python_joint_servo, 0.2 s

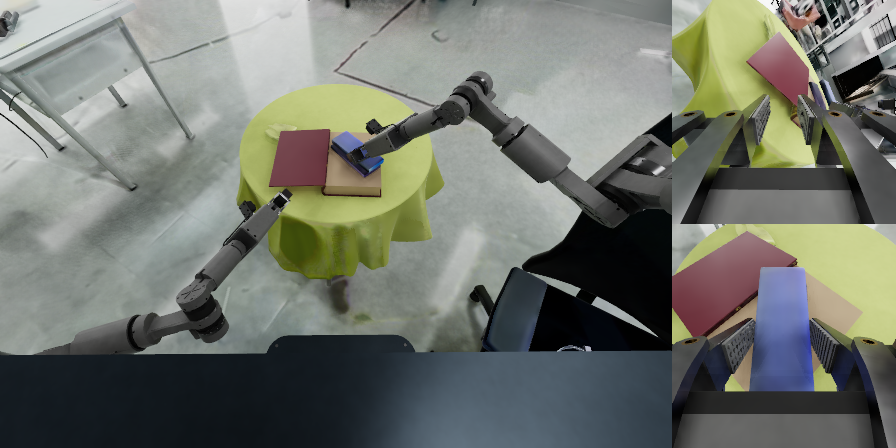R joints -50 81 64 -89 35 67 9, 635 -58 90, 49 42 -76, 65 -76 0, 57. L joints 77 94 -33 -103 45 64 -125, 481 140 85, 87 -27 -42, 16 -66 74, 31. Torso joints 18. Base. Camera 63 0 656, 52 1 -85, 0 -100 -2
right.servo_j([-0.880, 1.414, 1.122, -1.558, 0.610, 1.171, 0.156])
right.gripper.move(0.057)
left.servo_j([1.349, 1.645, -0.579, -1.798, 0.784, 1.112, -2.180])
left.gripper.move(0.031)
torso.move(0.018)
base.move(0.000, 0.000, 0.000)

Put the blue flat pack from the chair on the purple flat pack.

right.servo_j([-0.880, 1.415, 1.122, -1.548, 0.607, 1.164, 0.156])
right.gripper.move(0.015)
left.gripper.move(0.032)
